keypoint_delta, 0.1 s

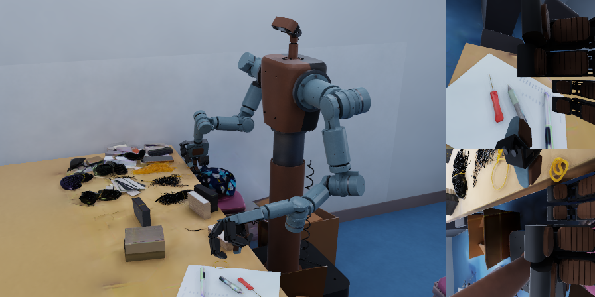R -150 896 2145, 10 47 -88, -30 -83 -47, 27, tips -72 -77 104, -74 -111 111, -52 -124 110, -14 -81 60, 5 -92 53. L 23 787 1227, 13 90 -42, -69 -22 -69, 47, tips -74 75 107, -79 132 114, -56 144 113, -12 83 61, 8 91 52. Camera 893, 0 34 94, 100 0 0

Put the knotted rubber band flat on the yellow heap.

R497505506503495495500486494t500500500i500500500m500500500r500500500l500500501 L500500500497498497503500503t501501499i500499500m500499500r500500500l500500500
